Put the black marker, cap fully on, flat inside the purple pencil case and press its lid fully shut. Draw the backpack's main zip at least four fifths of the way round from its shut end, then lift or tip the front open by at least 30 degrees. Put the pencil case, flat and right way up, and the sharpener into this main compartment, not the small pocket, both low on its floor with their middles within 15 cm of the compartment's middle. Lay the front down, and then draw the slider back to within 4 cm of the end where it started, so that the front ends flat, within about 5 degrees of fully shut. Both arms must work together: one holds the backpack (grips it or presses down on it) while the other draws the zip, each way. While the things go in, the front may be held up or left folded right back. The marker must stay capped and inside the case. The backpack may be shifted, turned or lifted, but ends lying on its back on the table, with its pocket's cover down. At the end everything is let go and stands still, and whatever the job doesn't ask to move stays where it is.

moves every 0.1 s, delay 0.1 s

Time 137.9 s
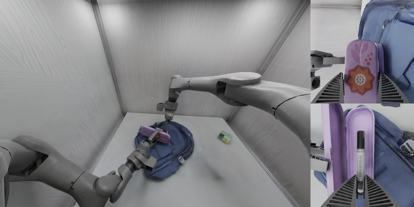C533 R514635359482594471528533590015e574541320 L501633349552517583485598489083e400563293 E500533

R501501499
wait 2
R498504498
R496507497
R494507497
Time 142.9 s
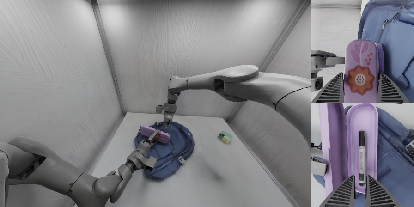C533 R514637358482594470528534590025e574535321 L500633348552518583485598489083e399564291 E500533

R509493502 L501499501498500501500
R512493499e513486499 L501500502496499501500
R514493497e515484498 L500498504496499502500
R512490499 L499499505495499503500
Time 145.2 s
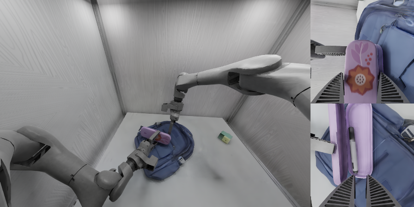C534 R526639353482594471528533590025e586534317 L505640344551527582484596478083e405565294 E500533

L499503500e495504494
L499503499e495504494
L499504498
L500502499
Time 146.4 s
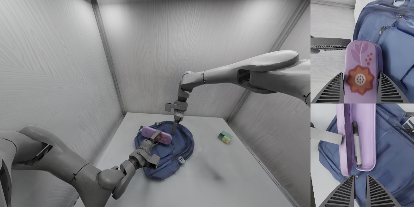C534 R533636350482594470528534590025e593531314 L507641345550531581481595475083e407565296 E500533

R515496499 L503497505
R515496499 L504497505499500501500
R514496498e508489496 L503496505
R513496499e507489496 L503496505e499501499
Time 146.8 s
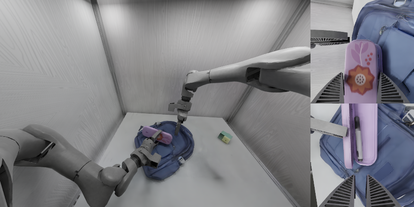C534 R539635348482594470528534590025e597529312 L508641346549534581480594473083e408565297 E500533

R509494501 L504495505500499500500e499503499
R508496500 L503497503
R508497499 L502497503500500501500
R508498499 L502497503
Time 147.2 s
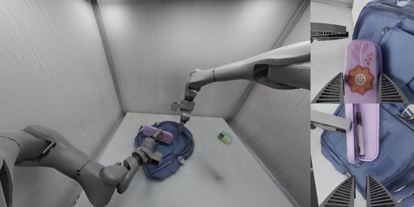C534 R542633347482594470528534590025e600526311 L509641347548535580480594471083e408565297 E500533

R508498500 L502495505500500500500
R508498500 L502496504
R507498500 L502495505
R507499500 L502495504
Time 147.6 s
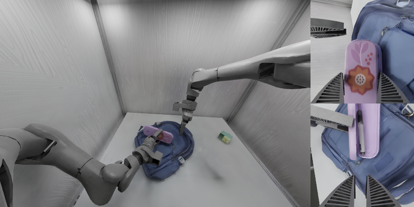C534 R544632346482594470528534590025e602525309 L510640347548536580479593470083e408564298 E500533

R506499500 L502495504500499500500
R506499501e501493499 L503495504
R505499501e500493499 L502496503
R502497503 L501498502e497503496
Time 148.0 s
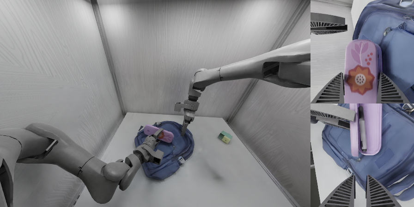C534 R547632345482594470528534590025e604524308 L511640348548537580480593470083e409564298 E500533

R502498502 L500498502e496503496
R503500500 L499498502
R503500500 L500497503
R504500501 L500496504501500501500
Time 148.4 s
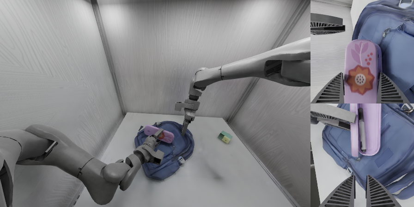C534 R547631345482594470528534590025e604523308 L511640348548537580479593469083e409565298 E500533

R504500501 L500497503
R504500501 L501497503e497501497
R504500501 L501497502e496502496
R504500501e499494500
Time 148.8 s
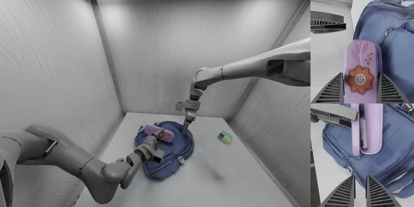C533 R545625347482594471528534590025e601516310 L507633351547537580478593470083e405558300 E500533

R504499501e499493500 L502499501499500500500
R501498503 L502499501
R501499502
R502500501 L501499502
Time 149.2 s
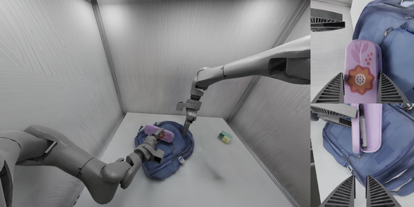C533 R546624347482594471528534590025e602514309 L508633351547537580479593469083e405559300 E500533

L501499502
L501498501
hold
hold
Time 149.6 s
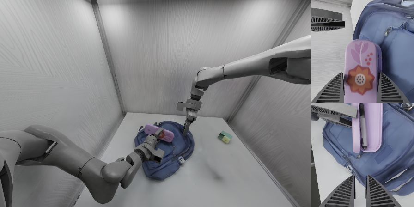C533 R546624347482594471528534590025e602514309 L508632351547538580478593469083e405558300 E500533

hold
hold
L504502505494499502500
L507503509489498503500
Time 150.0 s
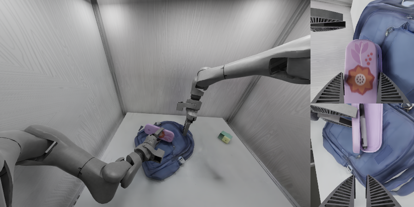C533 R546624347482594471528534590025e602514309 L508634352546541578478591465083e405557301 E500533

L506497509493499502500
L503499506492499503500
L501502505488499505500
L502499506487499505500
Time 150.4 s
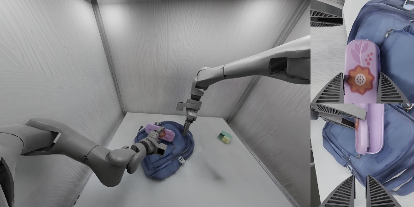C534 R550631345482594471528533590025e605520307 L513641351542555572474583451083e411557302 E500533

L502499507487499505500
L502500506487499505500
L503501506487499505500
L502502506487499504500
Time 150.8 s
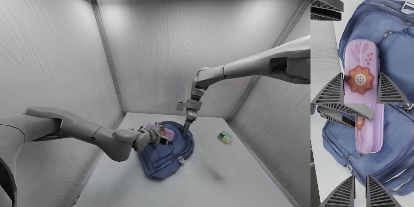C534 R550631345482594471528533590025e605520307 L513641353536572560470570435083e413547307 E500533

L502502505487499504500
L498502504487499505500
L495502503487499505500
L494502503488499504500
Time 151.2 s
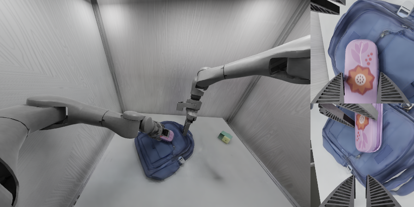C534 R550631345482594471528533590025e605520307 L512643354529584545467553422083e415539309 E500533

L494502503489499504500
L496501503492499503500
L497501503493500502500
L496503501492500502500
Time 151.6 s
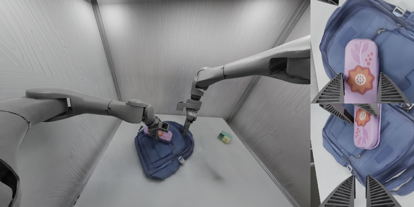C533 R546624347482594471528533590025e602514309 L506637357525591533466540415082e414527314 E500533

L496502501492499502500
L497502500494499502500
L498502500495500502500e508489504
L497503500495500502500e508489504
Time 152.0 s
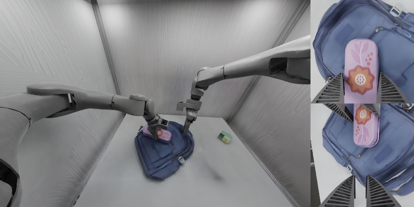C533 R546624347482594471528533590025e602514309 L504638357522594525466532411082e416524315 E500533

L497502500495500502500
L497502500495500502500
L497502499495500502500
L498502499496500501500
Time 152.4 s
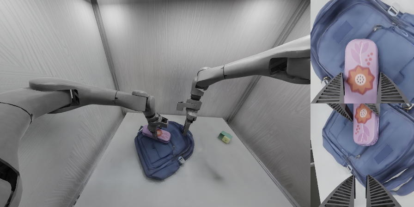C533 R546624347482594471528533590025e602514309 L503639357519596519466525409082e419521316 E500533

L499503499495500501500
L499504499494499502500
L499503499494499502500
L499503499494500502500
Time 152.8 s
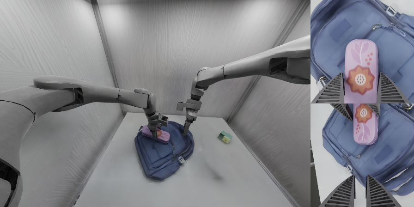C533 R546624347482594471528533590025e602514309 L502640357517598512466517407082e422520317 E500533

L499503499495500502500
L499503499496500501500
L499503499
L499504499
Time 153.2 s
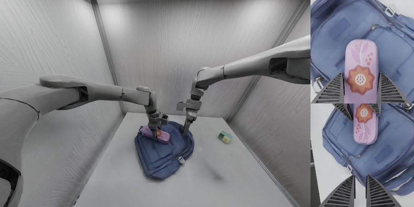C533 R546624347482594471528533590025e602514309 L502640358516598507466512407082e424520318 E500533

L499505499
L499506499
L499505498
L499505498
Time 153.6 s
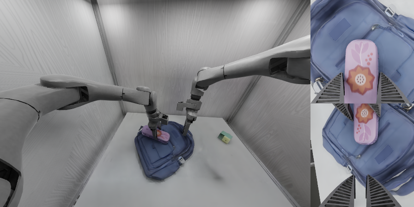C534 R550631345482594471528533590025e605520307 L506647355516598507466512407082e428526315 E500533

L499505498
L499505498
L498505498
L498505498
L499505498
L499505498
L498505498
L498505498500500501517
L499505498500500501517
L499503499500499500510
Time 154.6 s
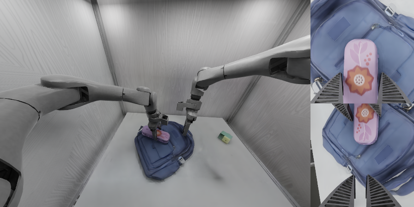C534 R550631345482594471528533590025e605520307 L506648355516599507466512407097e428526315 E500533

hold
hold
hold
L500501500500500501500
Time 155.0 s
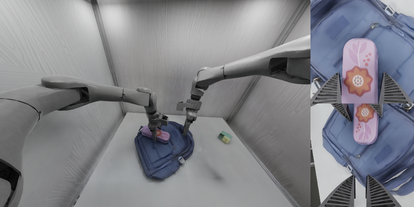C534 R550631345482594471528533590025e605520307 L505648355516599507466512407097e429527315 E500533

L501502501500500502500
L501503502500501503500
L499503501
L500500502
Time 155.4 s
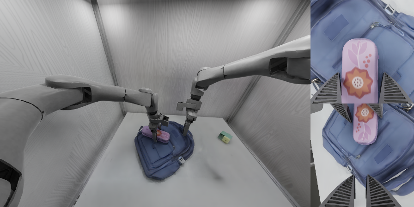C534 R550631345482594471528533590025e605520307 L506649354513599507466511407097e430527316 E500533

L499500502
L499500502
L499500503
L499499503
L499499501
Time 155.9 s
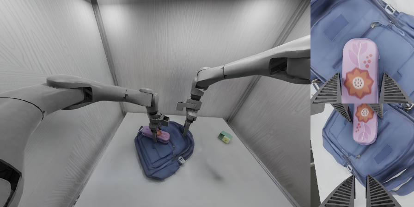C534 R550631345482594471528533590025e605520307 L506649355513599507466511407097e431527316 E500533

hold
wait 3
L499501500495500500500
L498501501489501500500
L501499502487501499500
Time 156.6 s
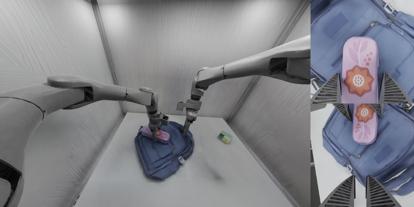C534 R550631345482594471528533590025e605520307 L504649355512599500465504406098e432526317 E500533

L503499501493501499500
L504500500
L503501497
L502501497
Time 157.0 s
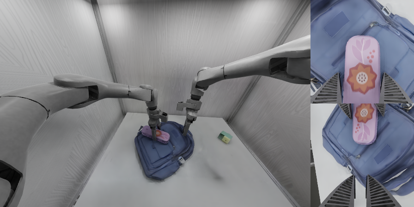C534 R550631345482594471528533590025e605520307 L504649356512599494465499406098e435526317 E500533

L502501498
L502501498
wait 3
L500501500499500500494
L500501500500500500494
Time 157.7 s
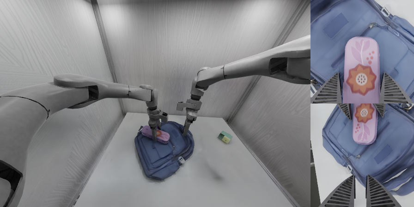C534 R550631345482594471528533590025e605520307 L505649356513599493465498406095e435526317 E500533

L500501500500500500488
L500501500500500500488
L499501501500499500488
L499500501500499500494
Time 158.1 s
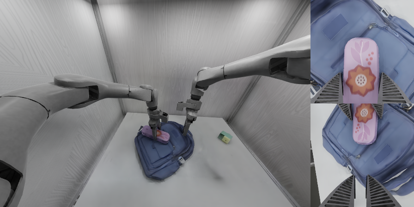C534 R550631345482594471528533590025e605520307 L505649355513599493464498407089e435526317 E500533

L499500501500499500494
L499500501500499500494
L499501501500500500504
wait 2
L500483501
L500465501
